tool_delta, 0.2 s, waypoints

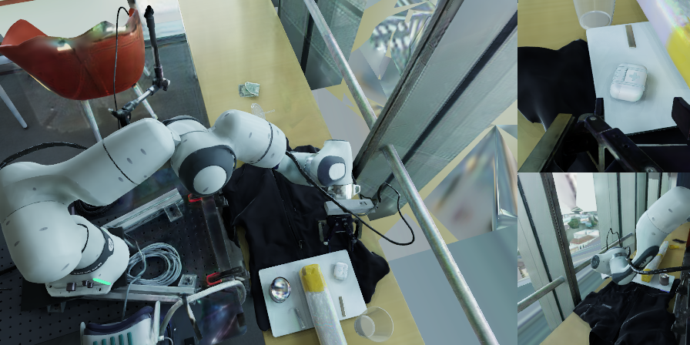R 256 1065 274, 6 60 -80, -100 0 -8, 63. Camera 1133, 0 89 46, 100 0 0

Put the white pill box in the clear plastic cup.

R499499508499500500499
